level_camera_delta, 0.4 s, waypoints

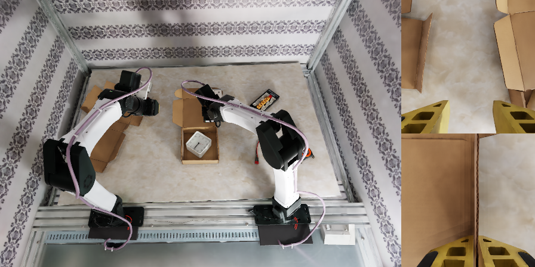R 39 855 571, 2 86 52, 100 -3 2, 1. L -218 773 547, 22 86 46, 97 -16 -17, 34. Camera 936, -2 87 49, 100 2 0

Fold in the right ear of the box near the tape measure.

R500486493543500501499 L515471518536521478506
